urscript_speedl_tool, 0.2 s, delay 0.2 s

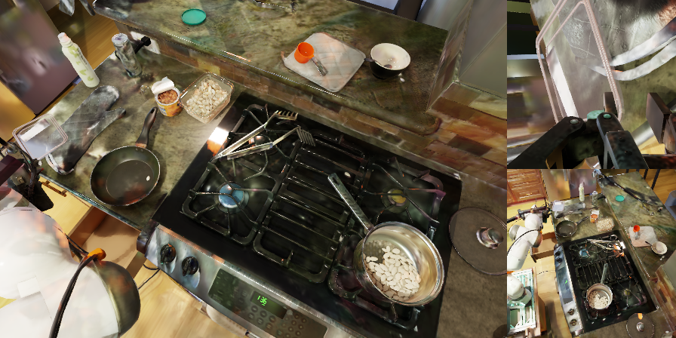R -644 749 399, -13 50 86, 18 86 -48, 29. Camera 987, 2 88 47, 100 -3 0

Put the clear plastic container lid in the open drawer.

speedl(in_tool([-0.011, -0.010, 0.056, 0.00, 0.00, 0.00]), a=5)
rq_move(172)
